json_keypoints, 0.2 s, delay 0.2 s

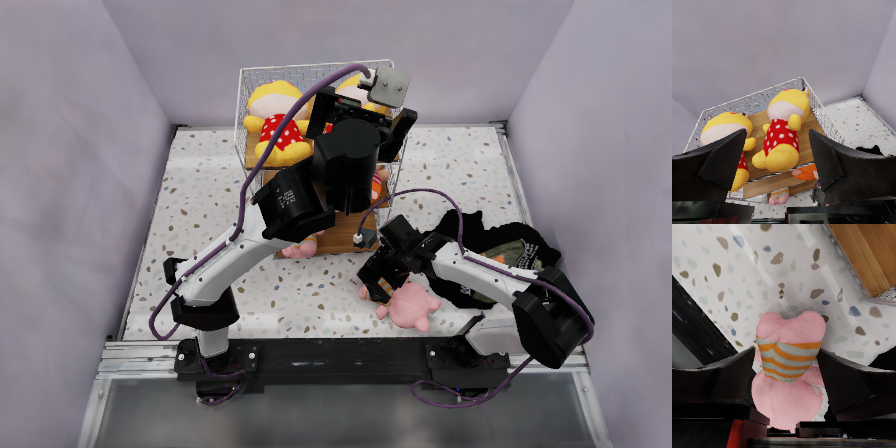R 167 -105 61, 10 47 -88, 80 -56 -21, 88. L 292 -26 535, 99 -13 -2, -14 -96 -24, 88. Camera -150 6 980, 47 0 -88, -1 -100 -1
{"right": {"points": [155.3, -161.0, 166.0, 124.3, -74.8, 71.6, 210.5, -135.3, 49.4]}, "left": {"points": [173.2, -9.7, 537.9, 284.7, -77.8, 521.9, 299.4, 26.2, 548.3]}}

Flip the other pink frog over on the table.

{"right": {"points": [158.8, -178.9, 229.2, 127.7, -92.4, 134.9, 214.6, -153.4, 112.7]}, "left": {"points": [173.2, -9.6, 537.9, 284.7, -77.9, 522.0, 299.5, 26.4, 548.4]}}
